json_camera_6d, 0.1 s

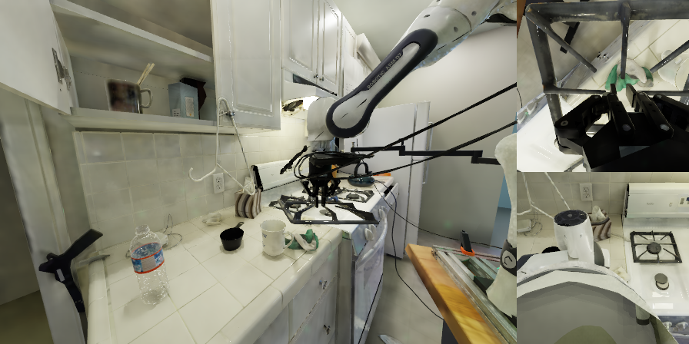R 215 111 588, 4 99 14, -100 5 -5, 18. Camera 376, -3 -99 -15
{"arm": {"position": [0.215, 0.111, 0.588], "rotation": [0.057, 0.140, -0.989, -0.998, 0.049, -0.051], "gripper": 0.018}}

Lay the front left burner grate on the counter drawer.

{"arm": {"position": [0.200, 0.113, 0.548], "rotation": [0.005, 0.150, -0.989, -0.999, 0.032, 0.000], "gripper": 0.058}}
